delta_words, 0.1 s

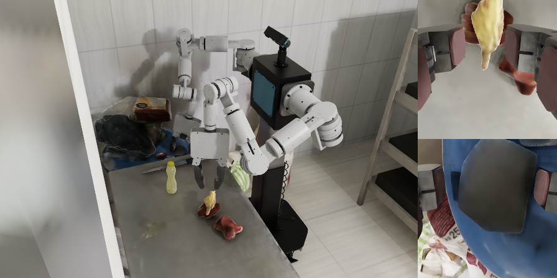R -176 1387 1877, -22 97 9, -92 -23 33, 101. L 2 1072 1209, -2 100 -3, 100 1 -9, 53. Camera 1232, 0 56 83, 100 0 0

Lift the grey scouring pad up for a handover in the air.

R right 2 down 1 near 1 tipaway 0 L right 0 tipaway 0 close 1
